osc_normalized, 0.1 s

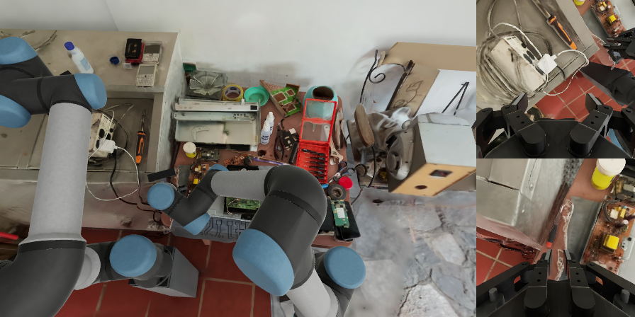R 264 271 74, 41 15 -90, 34 -94 0, 18. L 332 504 378, -1 0 -100, -67 -74 1, 85. Camera -135 -11 1067, 49 3 -87, 5 -100 0

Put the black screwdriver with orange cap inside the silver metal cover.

[0.000, 0.000, 0.000, -0.002, 0.001, -0.004, 0.45, 0.000, 0.000, 0.000, 0.000, 0.000, 0.000, -1.00]
